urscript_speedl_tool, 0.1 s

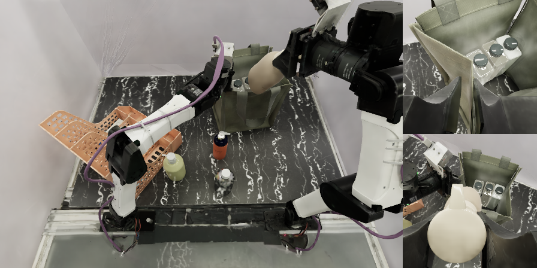R 196 348 424, -44 30 84, 88 0 47, 46. L 76 561 579, 32 29 90, 95 -8 -32, 14. Camera 846, -2 86 51, 100 2 0

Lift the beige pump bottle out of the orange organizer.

speedl(in_tool([0.000, 0.000, 0.000, 0.00, 0.00, 0.00]), a=5) # right
rq_move(253) # right
speedl(in_tool([0.000, 0.000, 0.000, -0.04, 0.04, 0.00]), a=5) # left
rq_move(255) # left
